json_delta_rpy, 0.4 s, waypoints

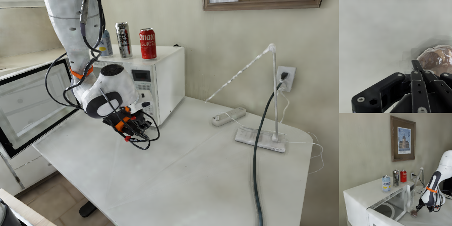R 551 53 33, 38 6 -92, 7 99 10, 0. Camera 10 -386 504, 76 42 -49, 46 -89 -5

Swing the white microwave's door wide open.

{"arm": {"position": {"x": 7.5, "y": 16.9, "z": -8.7}, "rotation": {"roll": -0.8, "pitch": -0.2, "yaw": -1.0}}}
